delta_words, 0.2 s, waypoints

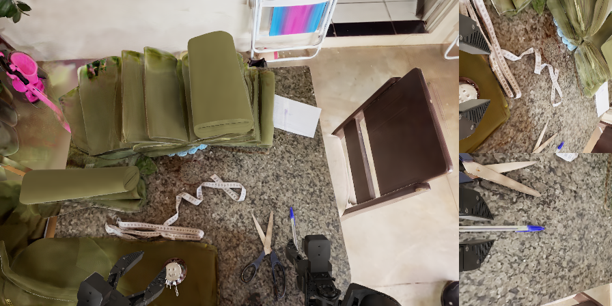R 199 845 51, -2 85 52, 100 0 5, 28. L -190 735 0, 37 73 58, 85 -1 -53, 64. Camera 868, 0 93 37, 100 0 0

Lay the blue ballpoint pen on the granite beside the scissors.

R up 82 near 26 tipaway 0 open 1 L right 1 tipaway 0 open 1
